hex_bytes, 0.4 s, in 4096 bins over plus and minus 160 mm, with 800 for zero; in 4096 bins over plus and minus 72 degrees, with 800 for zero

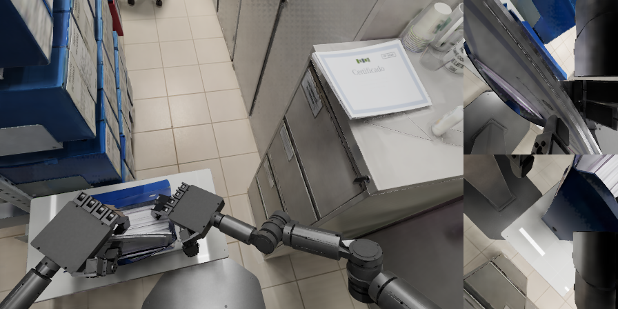R -44 953 189, 12 96 -27, 24 -29 -92, 138, tips -103 -8 162, -192 -154 131, -170 -175 125, -51 -80 43, -35 -101 41. L -226 823 143, 14 99 3, -15 -1 99, 3, tips -116 71 127, -108 86 125, -74 84 92, -47 84 40, -29 104 40. Camera 1191, 9 89 45, 99 -11 0

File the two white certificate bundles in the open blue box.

8008008008008008002708008008007FD7FF7F48008008008008008008008008007F78048258017FA7FEFFF7F48067F87F280D7F67FB8047F3800800800800800800
